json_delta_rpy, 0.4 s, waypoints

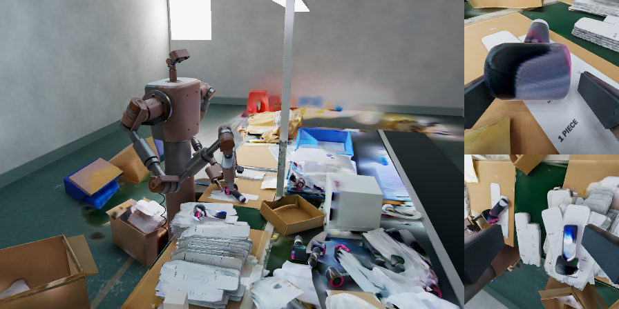R 460 -341 262, -4 40 -91, 23 -89 -40, 78. L 298 35 36, 68 -51 -53, -59 -80 0, 78. Camera 944 -1676 907, -32 88 -34, 94 34 0

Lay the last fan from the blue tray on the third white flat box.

{"right": {"position": {"x": 0.0, "y": -0.1, "z": 0.0}, "rotation": {"roll": 0.0, "pitch": 0.0, "yaw": -0.1}}, "left": {"position": {"x": 6.8, "y": 12.3, "z": 54.7}, "rotation": {"roll": -5.2, "pitch": -7.4, "yaw": 1.0}}}
